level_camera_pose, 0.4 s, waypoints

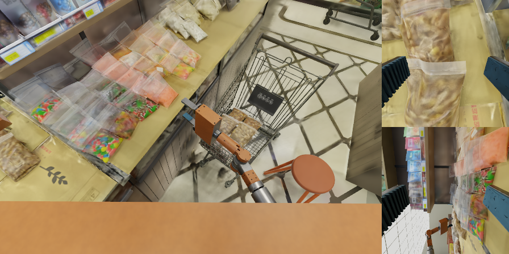R -21 588 453, -71 0 71, 0 100 1, 88. L -821 664 378, -44 83 34, 63 2 78, 88. Base. Camera 802, 0 85 53, 100 0 0
R495647363429500571500600501088 L295666344456583534563502578088 B500500500

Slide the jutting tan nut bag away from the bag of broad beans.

L285669340454583532557500582088 B500500502
